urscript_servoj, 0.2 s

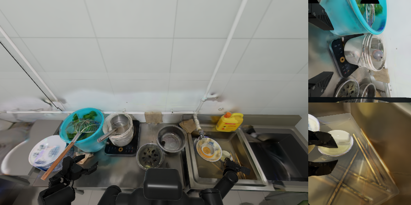R joints -6 -9 -53 -87 -87 26 -59, 384 -623 -72, 45 -29 -85, -80 30 -53, 35. L joints 38 26 82 -146 26 65 -72, 266 459 253, 75 -28 -59, -36 -93 -2, 108. Camera -42 22 1163, 68 3 -73, 4 -100 0
servoj([-0.1098, -0.1487, -0.9229, -1.5231, -1.5167, 0.4481, -1.0212]) # right
rq_move(172) # right
servoj([0.6608, 0.4582, 1.4258, -2.5460, 0.4522, 1.1367, -1.2651]) # left
rq_move(0) # left

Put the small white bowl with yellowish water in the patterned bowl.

servoj([-0.1039, -0.1938, -0.8635, -1.4403, -1.5186, 0.3999, -0.9664]) # right
rq_move(181) # right
